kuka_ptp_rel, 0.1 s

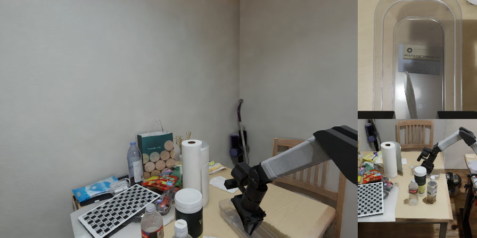R joints -10 132 92 -30 0 8, 466 -72 20, 36 -6 -93, -28 -96 -5, 9. Camera 156 441 518, 80 -58 -14, -59 -80 -4

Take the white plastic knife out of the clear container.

PTP_REL {A1 0.17, A2 -1.20, A3 1.63, A4 -3.53, A5 0.65, A6 -0.03}
GRIP(0.0)
